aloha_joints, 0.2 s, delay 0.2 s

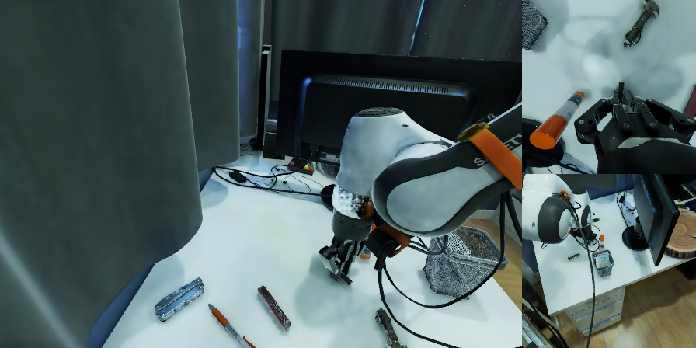R joints 23 52 6 -91 -8 143 19, 598 323 15, -1 -1 -100, -26 96 0, 26. Camera 298 627 448, 83 -31 -47, -33 -94 4
[0.398, 0.914, 0.109, -1.588, -0.142, 2.489, 0.330, 0.30]

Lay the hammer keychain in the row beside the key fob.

[0.404, 0.778, 0.108, -1.713, -0.122, 2.485, 0.418, 0.36]
